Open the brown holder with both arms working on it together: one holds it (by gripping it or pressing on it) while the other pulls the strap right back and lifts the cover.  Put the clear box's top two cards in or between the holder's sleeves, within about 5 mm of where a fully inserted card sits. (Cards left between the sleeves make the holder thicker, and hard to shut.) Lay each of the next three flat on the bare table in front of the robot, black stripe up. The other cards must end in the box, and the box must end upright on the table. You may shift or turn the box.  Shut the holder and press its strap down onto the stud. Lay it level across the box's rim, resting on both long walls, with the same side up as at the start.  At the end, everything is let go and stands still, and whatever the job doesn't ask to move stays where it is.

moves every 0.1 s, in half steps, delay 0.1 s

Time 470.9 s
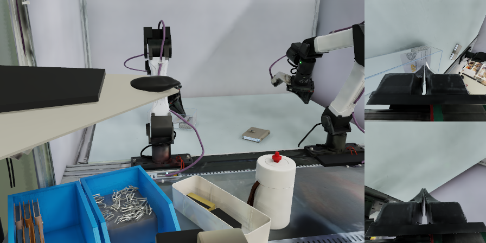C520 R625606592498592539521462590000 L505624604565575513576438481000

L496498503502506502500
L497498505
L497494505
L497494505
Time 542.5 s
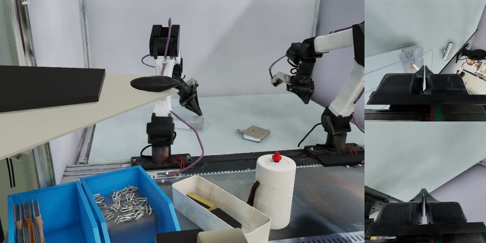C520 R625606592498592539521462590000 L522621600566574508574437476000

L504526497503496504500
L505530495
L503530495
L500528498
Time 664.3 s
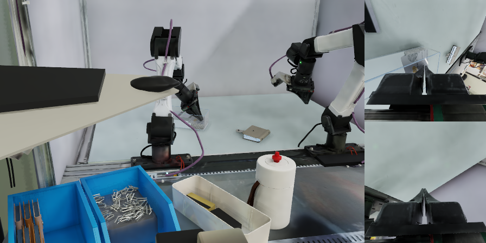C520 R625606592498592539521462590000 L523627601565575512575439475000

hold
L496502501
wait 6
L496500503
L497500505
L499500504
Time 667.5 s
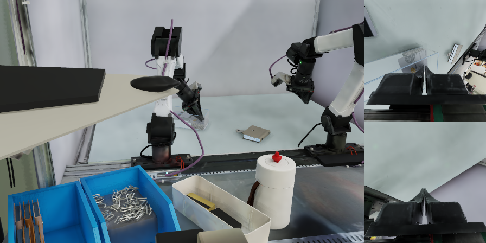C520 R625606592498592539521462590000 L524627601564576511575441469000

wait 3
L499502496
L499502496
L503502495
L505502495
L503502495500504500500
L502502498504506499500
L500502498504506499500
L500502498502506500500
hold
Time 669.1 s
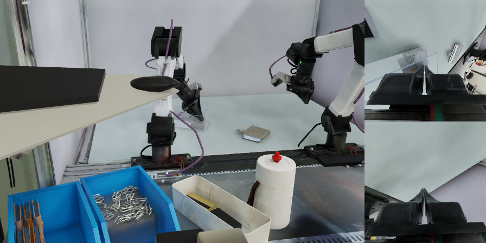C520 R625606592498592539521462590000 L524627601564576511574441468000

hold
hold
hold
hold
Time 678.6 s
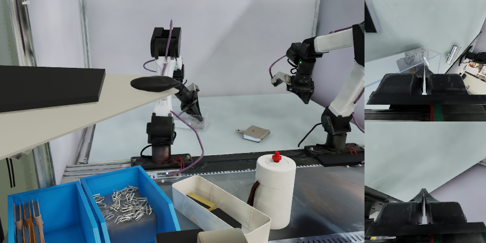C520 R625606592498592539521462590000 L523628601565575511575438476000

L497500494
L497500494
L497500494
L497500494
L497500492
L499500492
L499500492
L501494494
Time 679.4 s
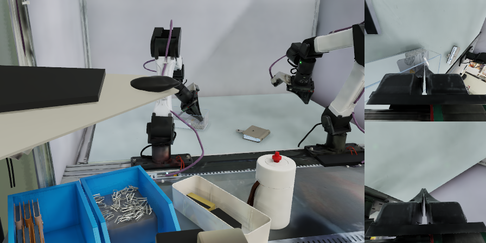C520 R625606592498592539521462590000 L523628601565575511575438476000

L503488493
L490478499
L475472508
L448470520505500507500
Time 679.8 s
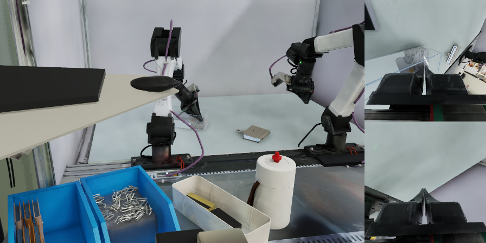C520 R625606592498592539521462590000 L523628600565576509575438477000

L424470535510500513500
L425476537512502514500
L422492534511502519500
L425508527509504521500
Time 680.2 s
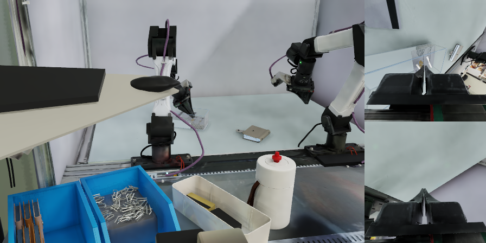C520 R625606592498592539521462590000 L513624603561579512578443477000

L444514518506504515500
L460524516503504510500
L478530515505504505500
L492530515
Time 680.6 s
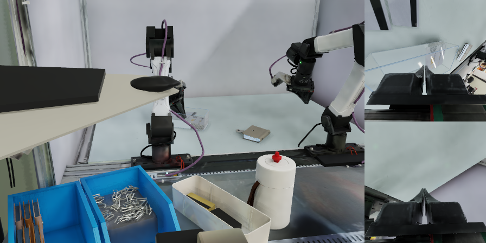C520 R625606592498592539521462590000 L505627605555582512582449475000

L498526514
L510518513506504501500
L520512509506506499500
L521510507502502500500
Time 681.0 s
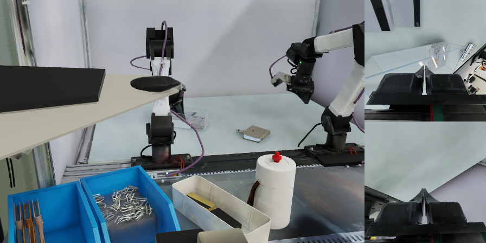C520 R625606592498592539521462590000 L505629605555583511582450474000

L521510505
L521508505498496498500
L519508503495494497500
L519506503495492497500
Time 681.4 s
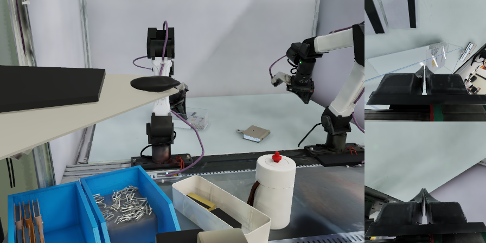C520 R625606592498592539521462590000 L507629605555583511582450473000

L519506503493492497500
L521506503493490497500
L521506503493490497500
L521506503493490497500
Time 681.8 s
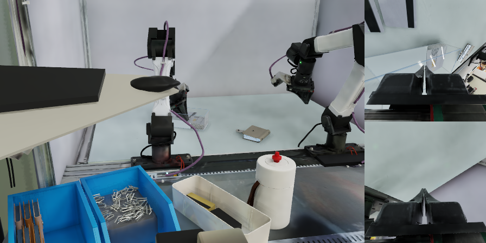C520 R625606592498592539521462590000 L508629604555583510582449476000

L521506503493490497500
L517506506495492497500
L513506506498494498500
L509508507
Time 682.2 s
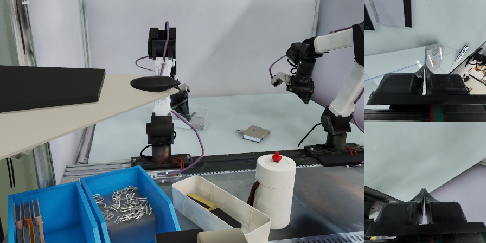C520 R625606592498592539521462590000 L510629604555583509583448480000

L509508507
L509508507
L509508507
L507508505
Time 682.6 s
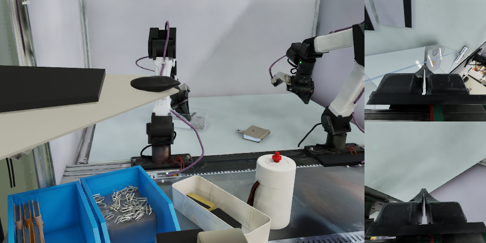C520 R625606592498592539521462590000 L511629604555583509583447481000

L505506503
L502504502
hold
hold
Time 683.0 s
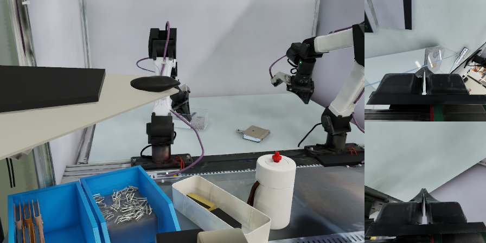C520 R625606592498592539521462590000 L511630605555583510583447482000

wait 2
L494494501508506501500
L488488502517512504500
L488472502517512504500
L491450505517510504500
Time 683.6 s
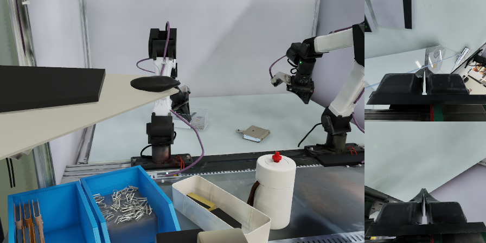C520 R625606592498592539521462590000 L511631604555583509583447481000

L520442501513506494500
L542440494510504488500
L545448491508504487500
L553460486503502481500
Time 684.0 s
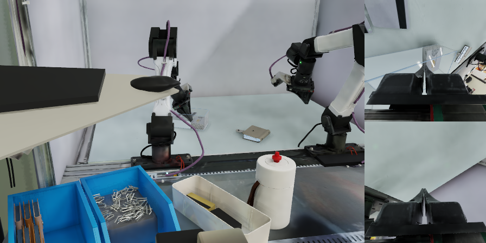C520 R625606592498592539521462590000 L513629603555583510582448476000

L551466488501500480500
L551468490503500477500
L549464493503500477500
L546466495505500481500
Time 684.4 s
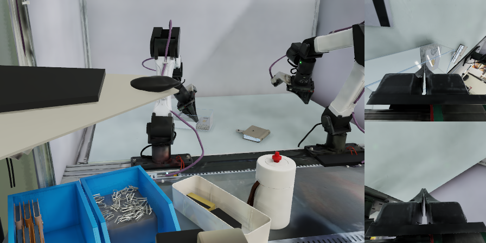C520 R625606592498592539521462590000 L519629601559580508580444478000

L538468498506500485500
L532470499506502489500
L526474500509502491500
L522480501507502491500
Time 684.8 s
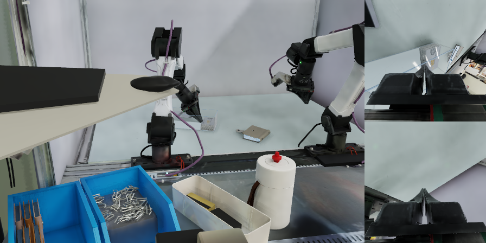C520 R625606592498592539521462590000 L523629600562578508578441478000

L516482502507500491500
L514486502507502493500
L512486502507502493500
L508488503507502495500
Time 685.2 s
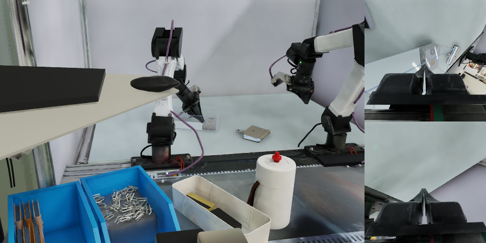C520 R625606592498592539521462590000 L524629600563577509577439479000

L508488503506502497500
L507486503506502497500
L506488501506502497500
L506488501506502497500
L506488501506502497500
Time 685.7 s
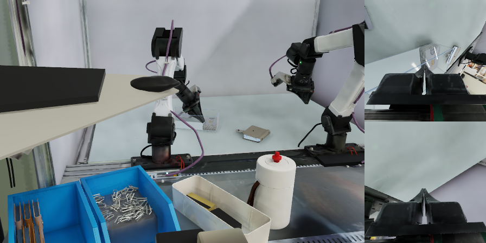C520 R625606592498592539521462590000 L525629600564576509576439479000

L504488501506502497500
L504488501
L500488502
L500488502
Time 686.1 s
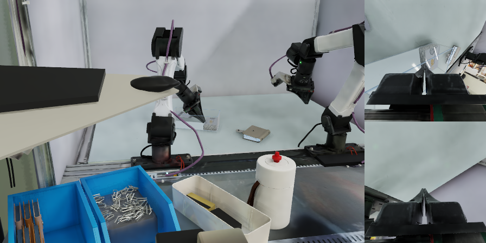C520 R625606592498592539521462590000 L525628600564576510576439477000

L500490502
L500492502
L500496500
hold
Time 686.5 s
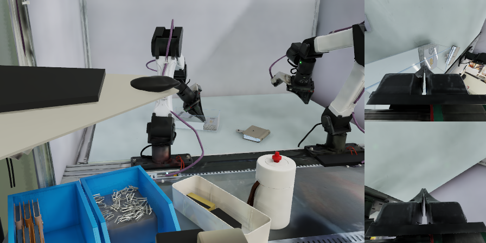C520 R625606592498592539521462590000 L526627600565576511575439476000

hold
hold
L490498503500494500500
L481498507500486502500
L481488507500486502500
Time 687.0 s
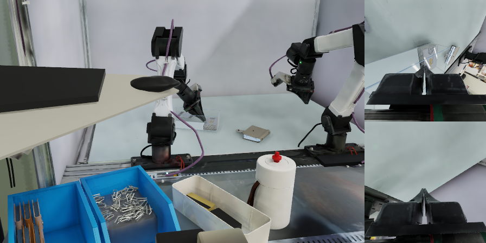C520 R625606592498592539521462590000 L526627600565575511575438476000

L485480506500488502500
L491478509500490502500
L497482507498492502500
L508490501496492503500
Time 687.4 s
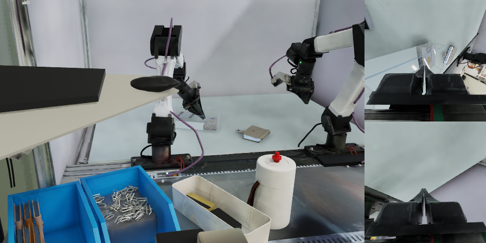C520 R625606592498592539521462590000 L525624600565574513575438477000

L520494497494492503500
L541500492494492503500
L557506490497494505500
L547510493499494504500
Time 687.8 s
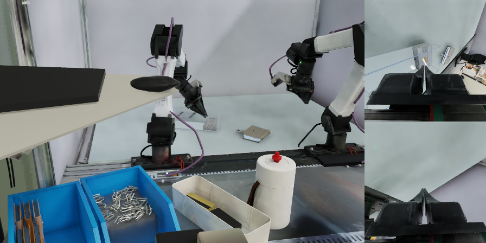C520 R625606592498592539521462590000 L529623598566574513575437478000

L534516499499492506500
L523520507501488506500
L512524510501488508500
L506528511501490508500
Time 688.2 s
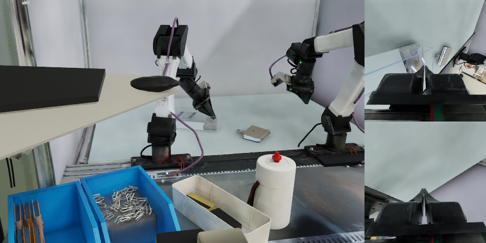C520 R625606592498592539521462590000 L536624596567574511574436478000

L500526512501492508500
L496526513501492508500
L494528511501492508500
L493530509499492508500
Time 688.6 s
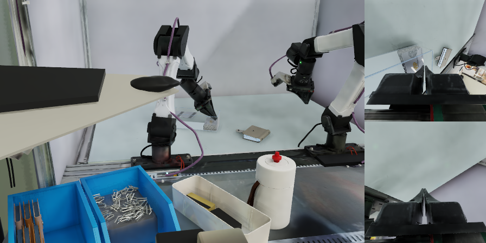C520 R625606592498592539521462590000 L537624596567573512574436478000

L493528509499492508500
L493524509499492508500
L489524510497490508500
L485524510497490507500
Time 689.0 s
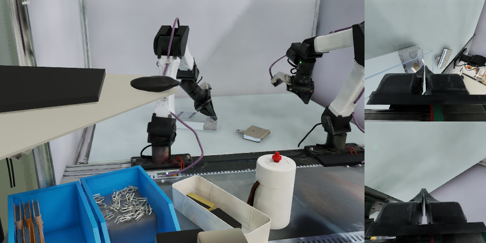C520 R625606592498592539521462590000 L537625596567573513574437478000

L482524513497490507500
L478524515497488508500
L478524515497488508500
L474524518497488508500
L472524518497486507500
L473524520497486507500
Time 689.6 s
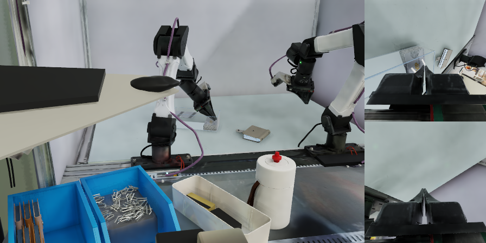C520 R625606592498592539521462590000 L536625597567573514574437479000

L476524516497488507500
L482524513497490508500
L485524510497490508500
L485524510497492507500
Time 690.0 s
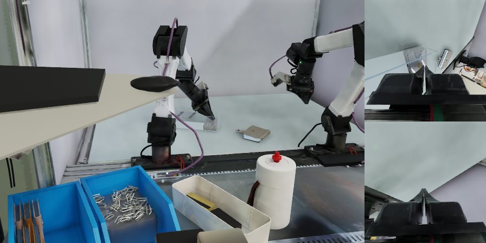C520 R625606592498592539521462590000 L535625598566573515575437480000

L485524510497492507500
L487524510497492507500
L487522508497492507500
L491522505497494507500
L494518501497496505500
L496510501
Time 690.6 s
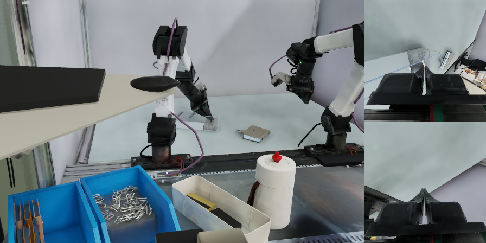C520 R625606592498592539521462590000 L533627599564575517577438483000

L498506500
L498506500
L498506500
L498504500
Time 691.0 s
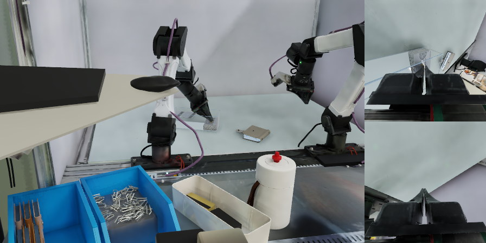C520 R625606592498592539521462590000 L533627599564575517577438484000

L498504500
L498504500
L498504500
L498504500
L498504500
L498504500
L498506500505504503500
L496506501508510503500
L492506501508508503500
L488506504507506503500
L485506506505502503500
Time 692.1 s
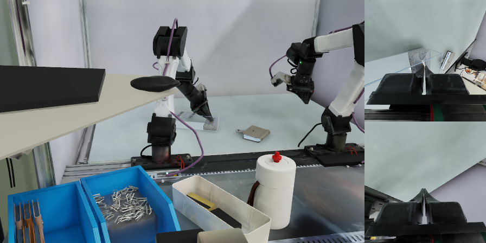C520 R625606592498592539521462590000 L533627599565574517576438482000

L483506507
L479506509505500505500
L475506510505498505500
L477506509503498508500
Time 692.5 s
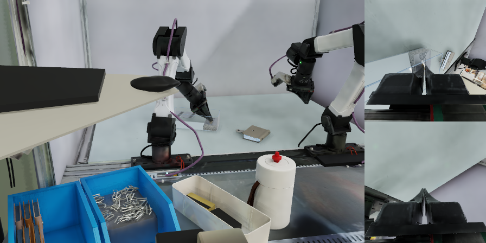C520 R625606592498592539521462590000 L533627600565574517575437481000

L481506507503498508500
L484506504503500508500
L486506504503500508500
L486506504503500508500
L486506502503500508500
L486506502503500506500
L486506502503500506500
L488506502503500506500
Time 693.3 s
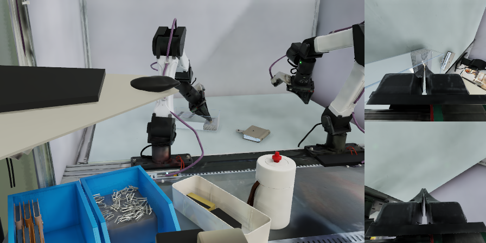C520 R625606592498592539521462590000 L532627600565574518576437481000

L488506502501500506500
L488506502501500506500
L488506502501500506500
L488506502501500506500
L486508500501500506500
L482510499501498506500
L479510497501498506500
L475510496501498506500
L473510494501500506500
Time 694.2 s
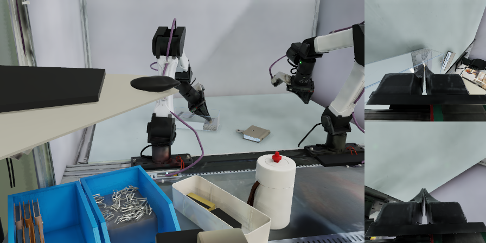C520 R625606592498592539521462590000 L531627601566573518575437481000

L473510492501500508500
L473510492499500508500
L474510490499500508500
L476510489499500508500
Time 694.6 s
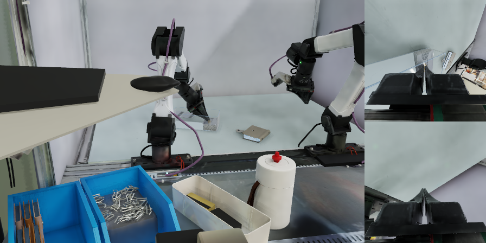C520 R625606592498592539521462590000 L530627601566573519575437480000

L480510487497500508500
L482510487497500508500
L482510487497498508500
L482510487497498508500
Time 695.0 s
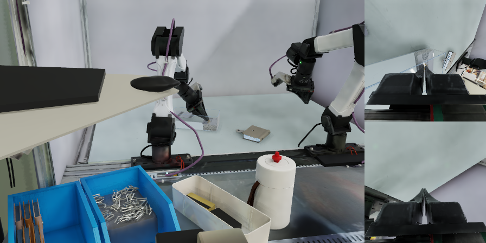C520 R625606592498592539521462590000 L529627602566572519575437479000

L482510487497498508500
L482510487497498508500
L482510487497498508500
L482510487497498508500
L482510487497498508500
L482510487497498508500
L482510487497498508500
L482510487497498508500
L478510487497498508500
L474510488497498508500
L478506489497498508500
L484502490495498509500
L494496485491504507500
L499490480487508506500
